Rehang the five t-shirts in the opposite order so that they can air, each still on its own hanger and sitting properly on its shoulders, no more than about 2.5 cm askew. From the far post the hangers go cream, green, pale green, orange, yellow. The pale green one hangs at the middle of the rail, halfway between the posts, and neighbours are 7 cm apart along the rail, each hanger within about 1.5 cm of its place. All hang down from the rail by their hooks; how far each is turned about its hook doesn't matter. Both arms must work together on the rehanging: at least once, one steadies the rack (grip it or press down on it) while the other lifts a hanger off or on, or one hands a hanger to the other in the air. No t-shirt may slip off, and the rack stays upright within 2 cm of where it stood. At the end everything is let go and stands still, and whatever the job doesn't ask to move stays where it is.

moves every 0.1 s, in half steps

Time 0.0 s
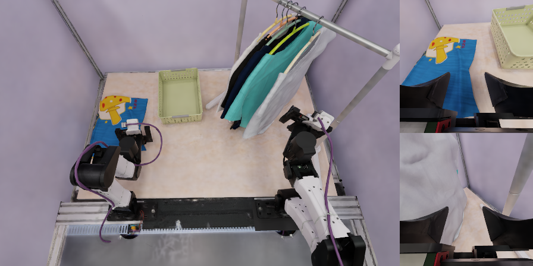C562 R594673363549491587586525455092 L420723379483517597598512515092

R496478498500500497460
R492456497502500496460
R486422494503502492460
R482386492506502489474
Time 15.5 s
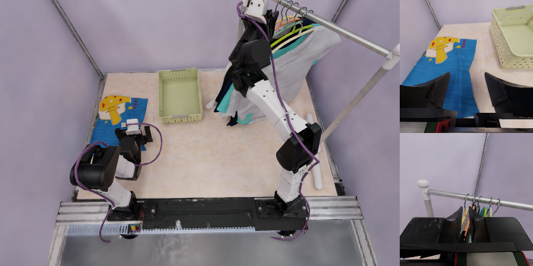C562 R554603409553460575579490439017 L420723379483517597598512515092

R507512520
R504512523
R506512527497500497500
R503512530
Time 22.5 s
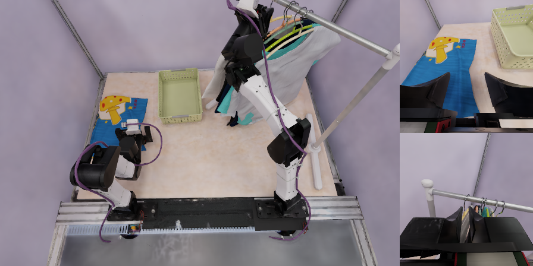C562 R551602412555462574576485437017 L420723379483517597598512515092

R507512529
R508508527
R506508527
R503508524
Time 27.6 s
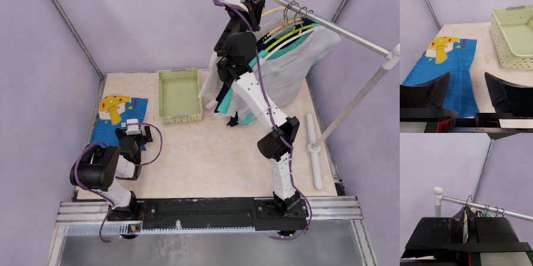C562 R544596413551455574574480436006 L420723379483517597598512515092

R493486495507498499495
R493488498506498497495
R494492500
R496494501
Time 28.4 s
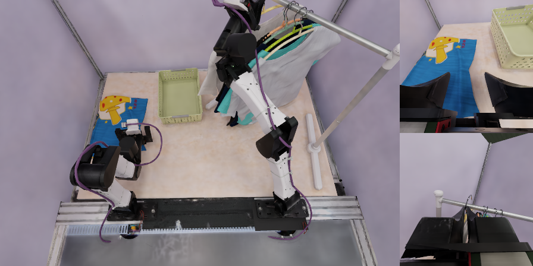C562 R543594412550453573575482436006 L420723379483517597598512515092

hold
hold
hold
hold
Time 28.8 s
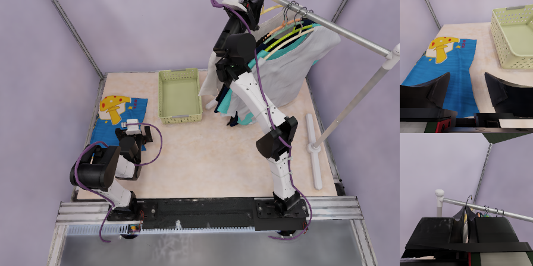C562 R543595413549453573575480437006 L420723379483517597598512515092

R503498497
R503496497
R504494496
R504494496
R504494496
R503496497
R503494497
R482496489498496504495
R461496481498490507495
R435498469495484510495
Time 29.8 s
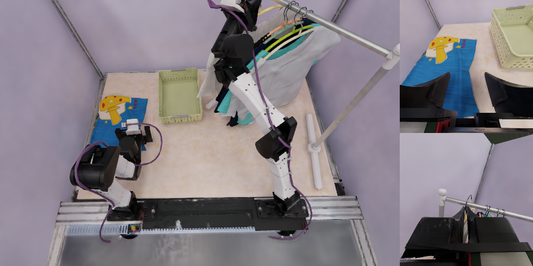C562 R539595412547453575576479439006 L420723379483517597598512515092

R422500460494480514495
R434500462495484515495
R441500458493484517495
R447500456493486517495
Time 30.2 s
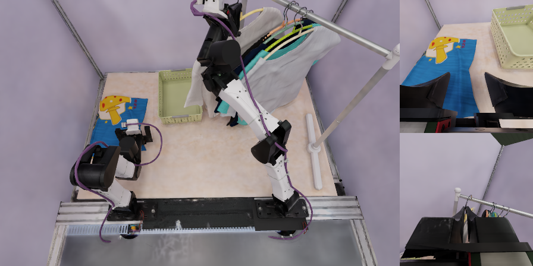C562 R525596407539456581584480449006 L420723379483517597598512515092

R442504456492484518495
R457500461493488517495
R459494454493486517495
R462492448493486517495
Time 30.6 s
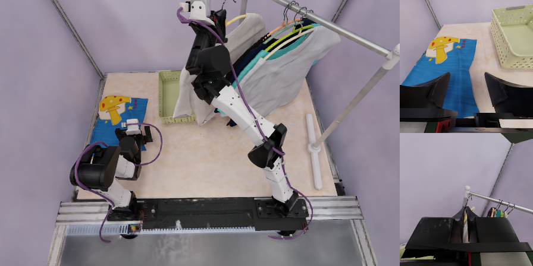C562 R514597401532460586589481458006 L420723379483517597598512515092

R454494442491482516495
R466492447492486515495
R469488442492484515495
R472488439491486516495
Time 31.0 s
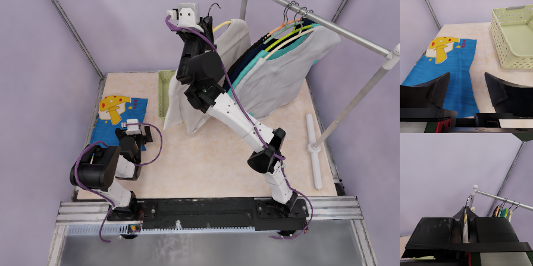C562 R504596393523463590593483469006 L420723379483517597598512515092

R464490433489482515495
R471496443489486512495
R471496440489484512495
R477496438488484513495
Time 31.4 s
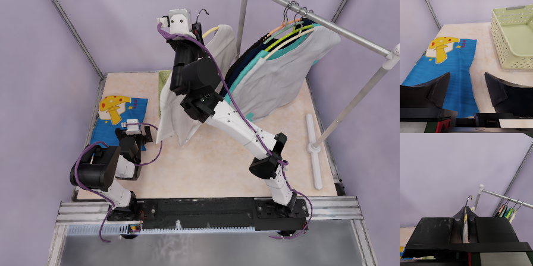C562 R496594384514466593597485480006 L420723379483517597598512515092

R471494429487482512495
R479498441488486511495
R480500435487484509495
R487500434487486509495
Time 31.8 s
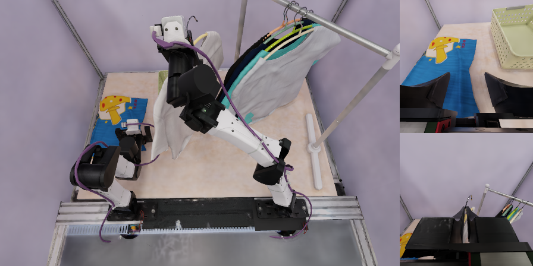C562 R490592373503469595599486492006 L420723379483517597598512515092

R485500423484482509495
R491500436487488509495
R495502432485486508495
R501504432484488506495
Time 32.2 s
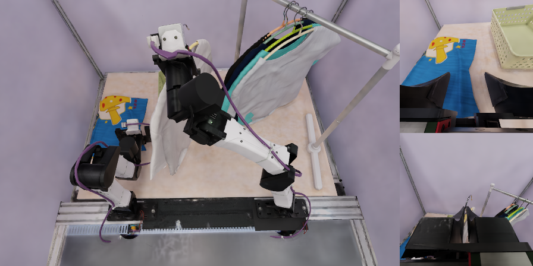C562 R487589362493472596599488504006 L420723379483517597598512515092

R499506421481484506495
R502506434484488506495
R508506431484488506495
R515508433484490506495
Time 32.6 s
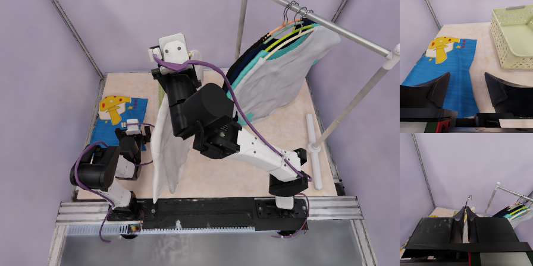C562 R486587350482476595598490516006 L420723379483517597598512515092

R514510420483486505495
R514512434484490503495
R519512435483490505495
R525514438483492502495
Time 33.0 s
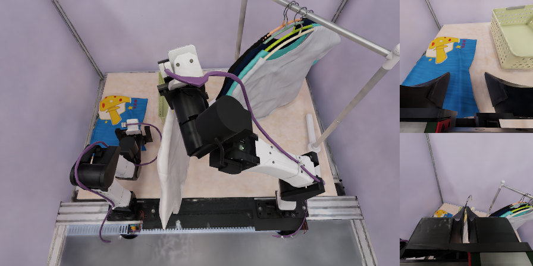C562 R487585338472480594596493527006 L420723379483517597598512515092

R524518425482488500495
R521518436483492499495
R529520439483492499495
R536522441483494499495
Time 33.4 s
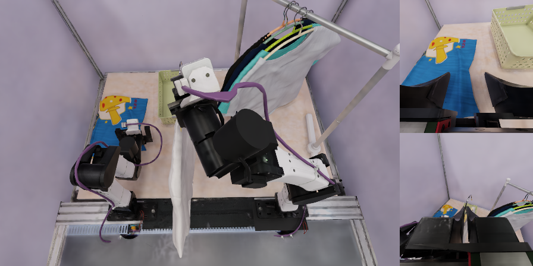C562 R490585326461484591592494538006 L420723379483517597598512515092

R542520430483490499495
R537518443484492501495
R547518450484492501495
R552522453485492498495
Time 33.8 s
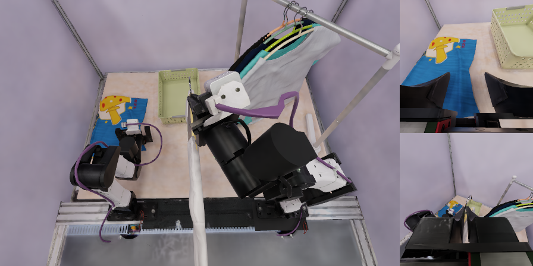C562 R496584315451487586587497549006 L420723379483517597598512515092

R559528442483488493495
R545526452486492494495
R558526481488500495495
R570524507489504494495
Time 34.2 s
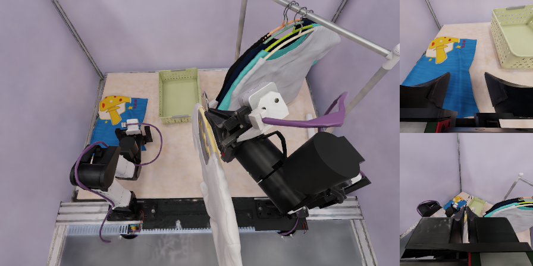C562 R505584308441491580581499559006 L420723379483517597598512515092

R586524512489504494495
R569520511490506495495
R568518525493512495495
R562520536495520494495
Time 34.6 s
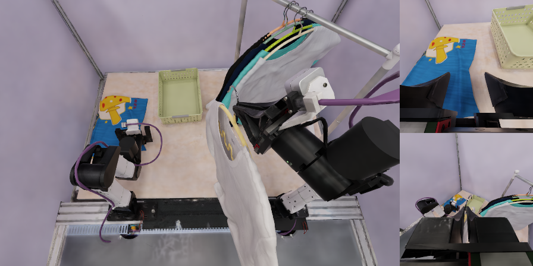C562 R518583311439493579579502562006 L420723379483517597598512515092

R560526540496522490495
R543524534496522490495
R549522540496526493495
R556520544496530493495
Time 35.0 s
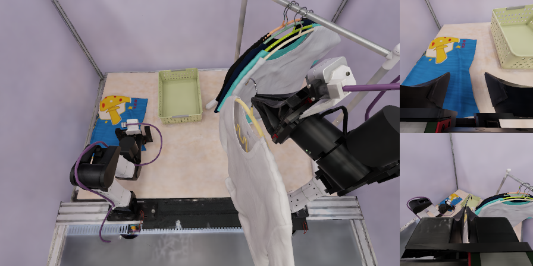C562 R527584316442494581581501558006 L420723379483517597598512515092

R567518551496534496495
R556518541497530494495
R556518541499534493495
R554516543499538493495
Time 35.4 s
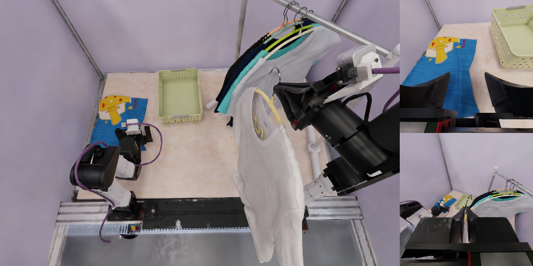C562 R540585324450493586587503550006 L420723379483517597598512515092

R562512549499542493495
R542510535499536493495
R543510536499538493495
R550510538502540493495
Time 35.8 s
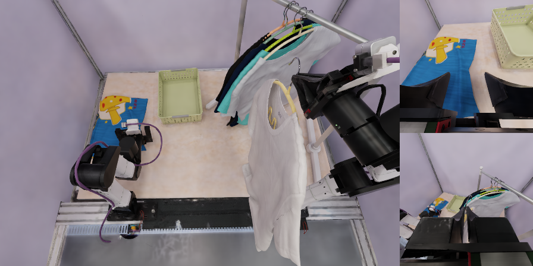C562 R550585330465493593593503536006 L420723379483517597598512515092

R551510543502542493495
R554510546505544490495
R550508547506542492495
R532510539505532493495
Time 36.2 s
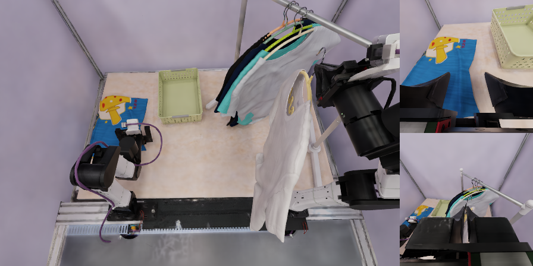C562 R564585336489489599599500511006 L420723379483517597598512515092

R532512541507530493495
R527516548509530492495
R516516548507526493495
R522512555512526495495
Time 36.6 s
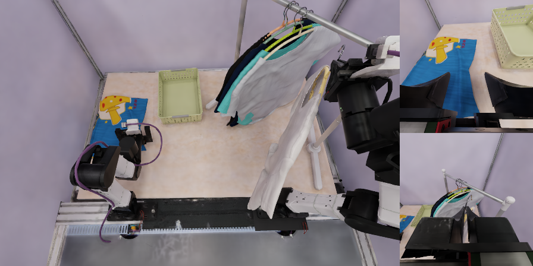C562 R573587341507485599599492492006 L420723379483517597598512515092

R522504558516522499495
R531502561517522501495
R532496557518520502495
R521490551520510504495
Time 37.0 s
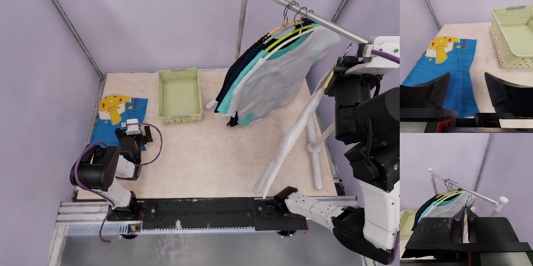C562 R580591347518481596597487479006 L420723379483517597598512515092

R517490546518508505495
R518486541518508505495
R516484536517508507495
R517484534517508507495
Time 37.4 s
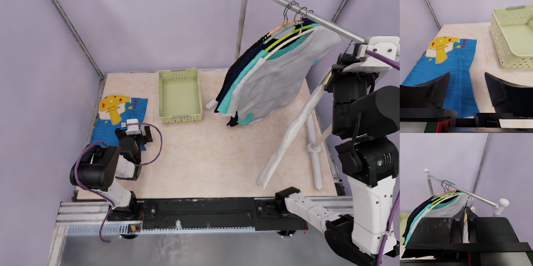C562 R582592350520477595596485477006 L420723379483517597598512515092

R518484529515510508495
R520484528515510508495
R523484525515512508495
R525484526515512508495
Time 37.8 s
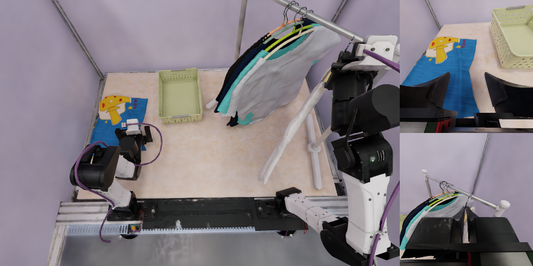C562 R584593353520475595596484475006 L420723379483517597598512515092

R520484522514512509495
R516484521511510509495
R513482518511510509495
R515484516511510509495
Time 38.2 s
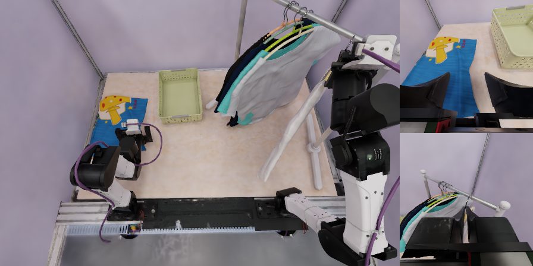C562 R584593354521474594595484475006 L420723379483517597598512515092

R515484514511510509495
R515484514511510509495
R515486511509510510495
R512488511507508507495
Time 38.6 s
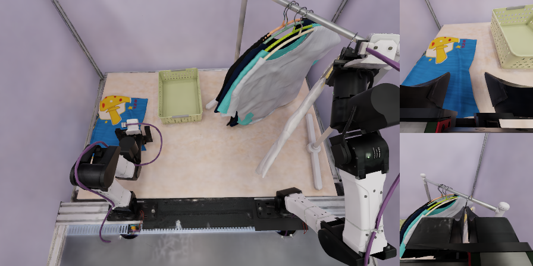C562 R585591354523471593595488473006 L420723379483517597598512515092

R509494508504506504495
R505496503
R503498497
hold
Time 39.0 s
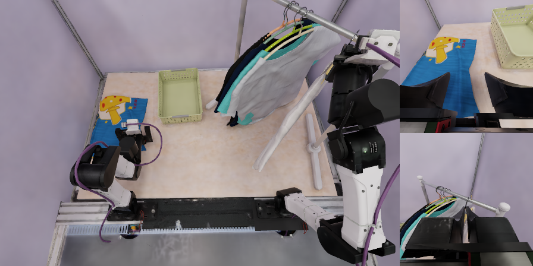C562 R586591356526471592595489470006 L420723379483517597598512515092

hold
hold
R497502500
R499504501
R499504501
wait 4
R508506512504504496495
R517508522509508492495
R532510536510508491495
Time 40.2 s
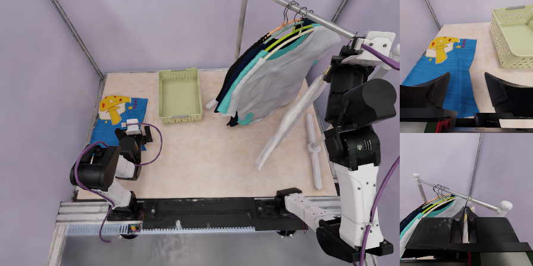C562 R587593358527471592594489468006 L420723379483517597598512515092

R539496540513504491495
R536488535515500492495
R525496534513494494495
R511514533509490495495
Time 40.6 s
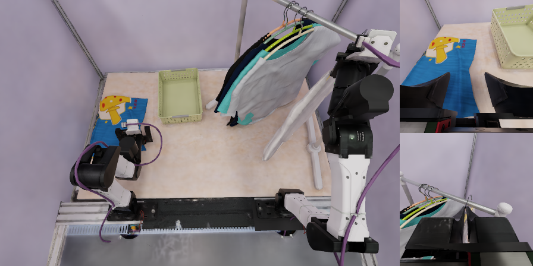C562 R596597364532469589591486462006 L420723379483517597598512515092

R504516529510488496495
R498500513511490498495
R496490504514492498495
R497482497516494497495
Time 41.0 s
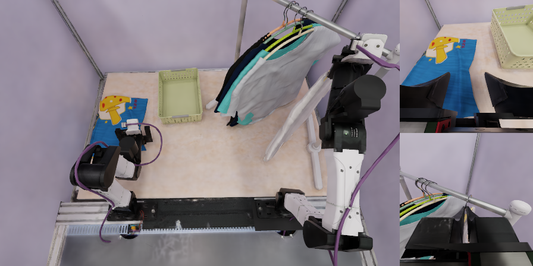C562 R597603369529469591593485465006 L420723379483517597598512515092

R500488497514496498495
R502486493511498498495
R502492493510498499495
R502498496507498499495
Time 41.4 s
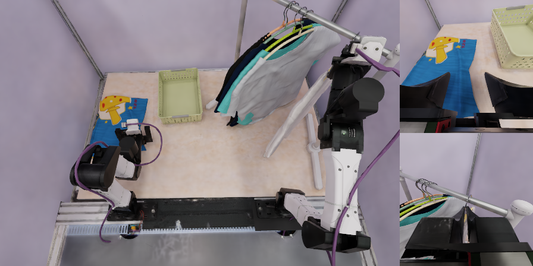C562 R597603369527466590593485466006 L420723379483517597598512515092

R504502496507500499495
R504506499
R504506499
R504504499
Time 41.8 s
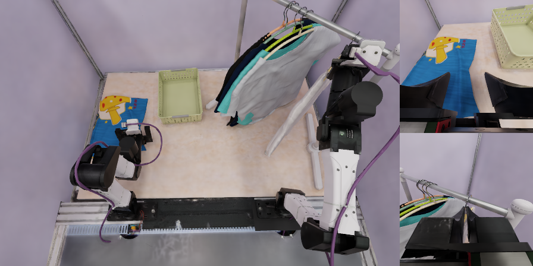C562 R597603369526463589593485466006 L420723379483517597598512515092

R503504497
R501504499
R503504497
R504506499
R501504499
R503506500
R503504500
R503504500
R503504500
R503504500
R503504500
R503504500
R503504500
R503504500
R501504501
hold
R501504501
R501504501
hold
R501504501
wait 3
R501504501500500500514
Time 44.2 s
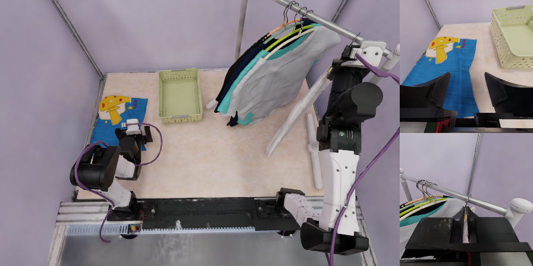C562 R597603369526462589593486466006 L420723379483517597598512515092

R501504501500500500513
R500502500500500500511
R496498501
R493494501
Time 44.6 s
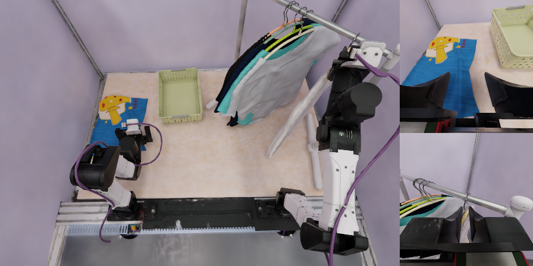C562 R599604369528463589592486465018 L420723379483517597598512515092

R493494501
R493494501
R488492481
R484492461
R462488448501502499500
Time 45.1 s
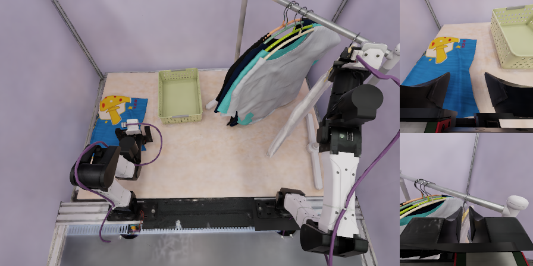C562 R598603366528462588593487465018 L420723379483517597598512515092

R438486445500506500500
R421492474497514500500
R432500499493526498500
R450500513493538498500
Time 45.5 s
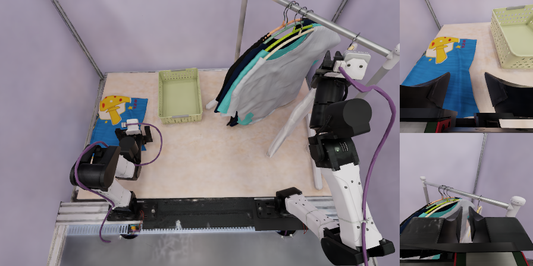C562 R581599361524459588595489469018 L420723379483517597598512515092

R460500530493544498500
R464494535497546500500
R464486535501544501500
R487476512505534503500
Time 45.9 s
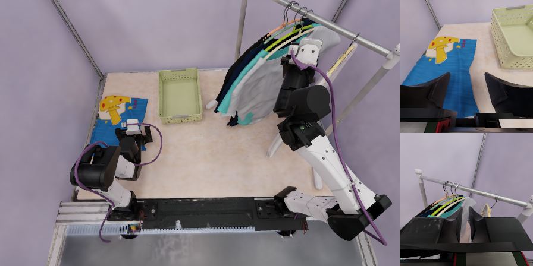C562 R569604372536464586588483456018 L420723379483517597598512515092

R488470513510528505500
R492462515514526506500
R477458534515524508500
R473476532507516502500
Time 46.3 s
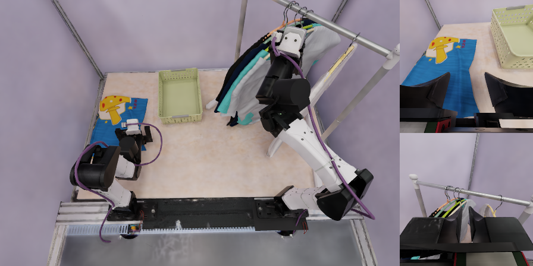C562 R564602377547462580583488445018 L420723379483517597598512515092

R469490544501516499500
R474486542503516500500
R467476553508516503500
R472486544504512499500
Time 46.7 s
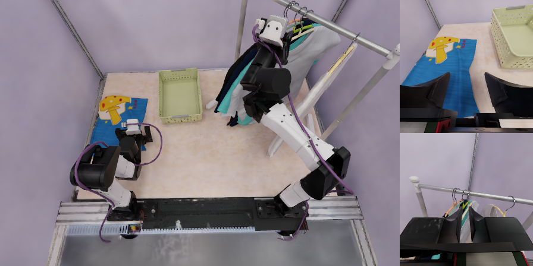C562 R559602386553461575579490439018 L420723379483517597598512515092

R472496549500512497500
R476490548500514497500
R477480550504514499500
R482488537502512496500
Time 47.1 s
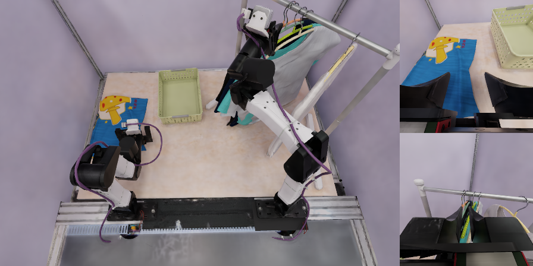C562 R553602395557461572576492435018 L420723379483517597598512515092

R495498534497508494500
R508494530497508494500
R515486529500506497500
R512490532499506496500
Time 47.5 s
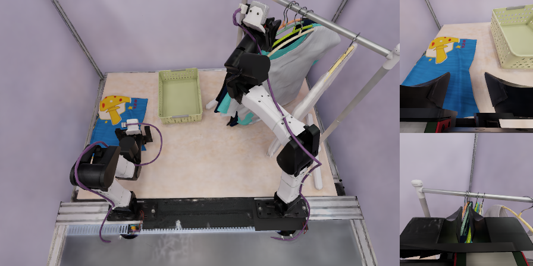C562 R554602399560460569573493432018 L420723379483517597598512515092

R503498527496502493500
R499500525493500493500
R500498524495498494500
R506496524496498493500
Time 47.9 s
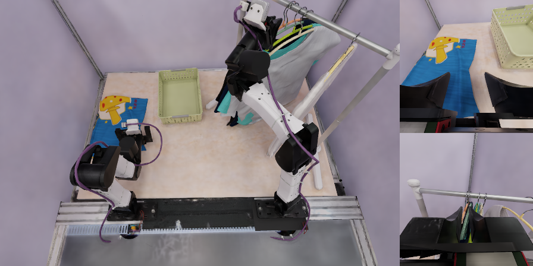C562 R555603401561461569572492431018 L420723379483517597598512515092

R507496526497498494500
R506498527496498493500
R501496526496496493500
R495494521498496491500
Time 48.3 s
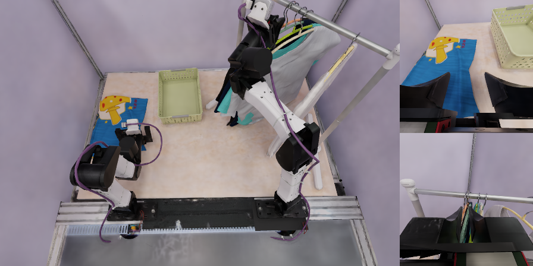C562 R558604403562462568572492431018 L420723379483517597598512515092

R492492518498494491500
R491490514498494491500
R491490514498494491500
R492488512500496492500
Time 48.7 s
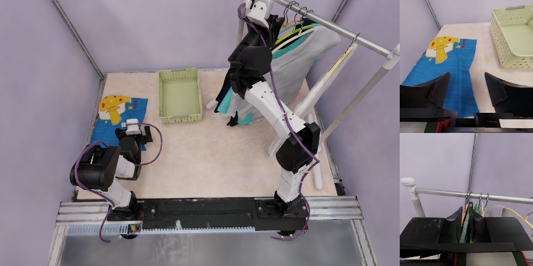C562 R558604404561462569572491431018 L420723379483517597598512515092

R492488509500496492500
R495492507
R497498505
hold
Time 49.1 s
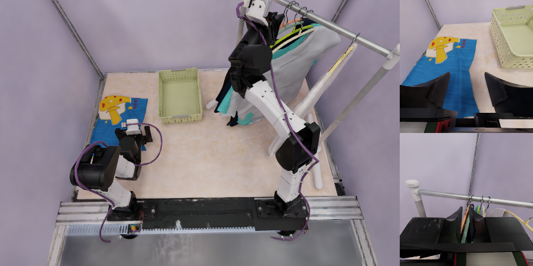C562 R557602405559460570573489433018 L420723379483517597598512515092

hold
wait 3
R504506502
R508508503
R509512508
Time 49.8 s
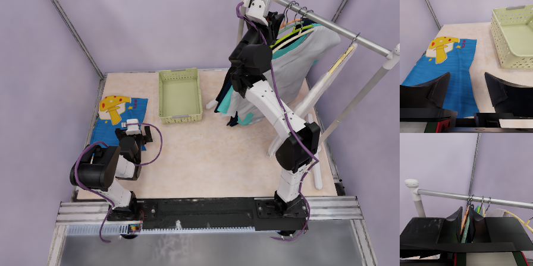C562 R558602405559460570573489432018 L420723379483517597598512515092

R509514508
R507514510
R504514513
R504516513
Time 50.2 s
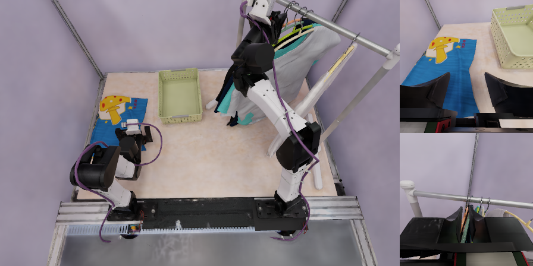C562 R560602406560459569572490432018 L420723379483517597598512515092

R502516514
R501516516
R499516517
R500516518
